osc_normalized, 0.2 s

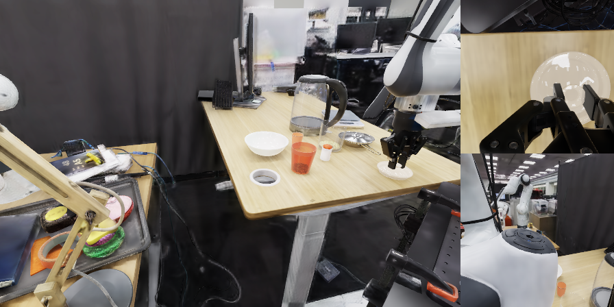R 294 -227 37, -8 4 -100, 53 85 -1, 28. Camera 196 534 391, 66 -58 -48, -66 -75 -1

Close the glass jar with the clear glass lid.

[0.108, -0.030, 0.200, 0.000, 0.004, -0.151, 0.99]
